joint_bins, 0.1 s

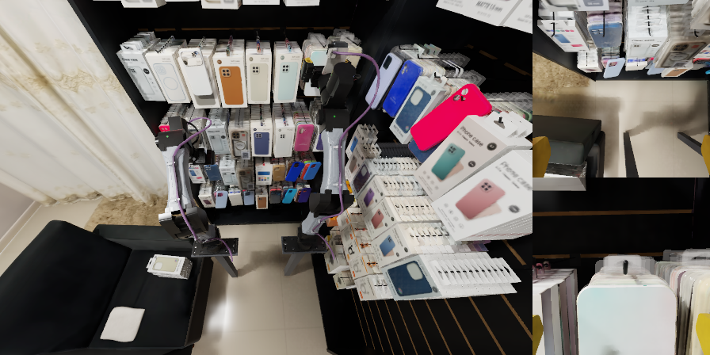R joints -4 88 122 -17 -4 1, 411 -227 945, 96 0 29, 0 -100 0, 93. L joints 13 76 96 -83 7 10, 273 252 613, 48 -1 -88, 1 -100 2, 93. Camera -256 -7 1181, 61 -3 -80, -4 -100 2

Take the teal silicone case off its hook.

128 131 130 129 128 128 255 128 128 128 128 128 128 255
